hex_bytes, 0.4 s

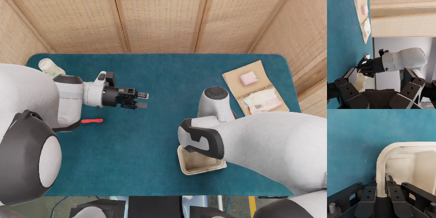R 177 829 155, 5 95 -29, 17 -30 -94, 9. L -62 668 287, 99 14 -9, 13 -99 -2, 85. Camera 864, 1 93 36, 100 -1 0

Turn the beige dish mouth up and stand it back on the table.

8017FF800800800800E2C800800800800800800010
